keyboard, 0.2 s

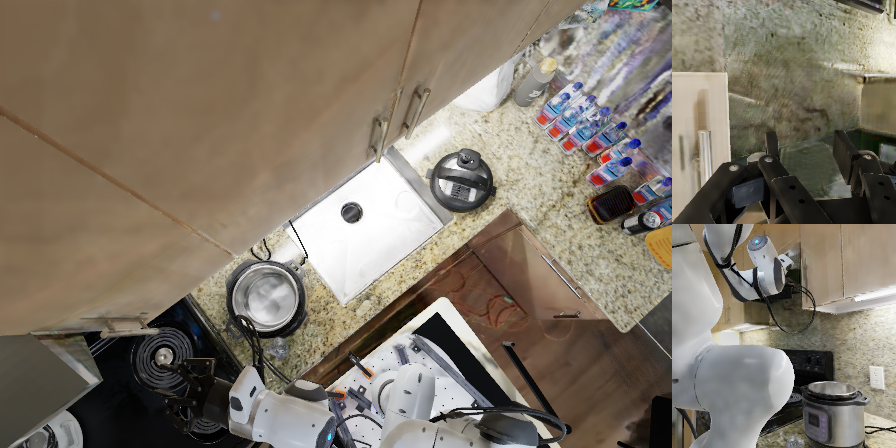R -340 899 -113, -94 20 28, -28 0 -96, 41. Camera 1690, 0 98 22, 100 0 0

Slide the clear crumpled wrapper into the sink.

> a2 f6 s5 q2 x1
